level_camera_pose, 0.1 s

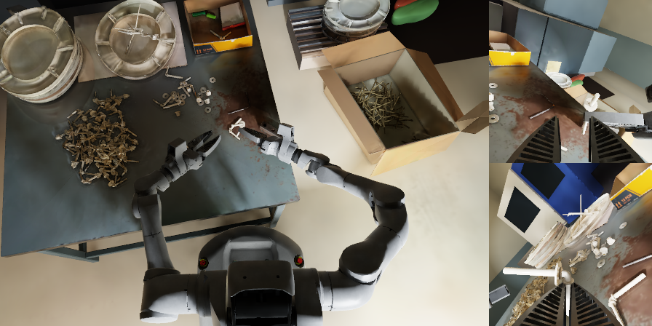R -14 1270 608, -84 17 52, 46 73 51, 5. L -122 1210 552, 61 32 73, 79 -31 -53, 36. Camera 1389, 0 94 34, 100 0 0
R497817402416517552546573551005 L469803388561532573579469447036

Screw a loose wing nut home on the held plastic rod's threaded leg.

R497817402416518552547572551000 L464806389563535569578474442037
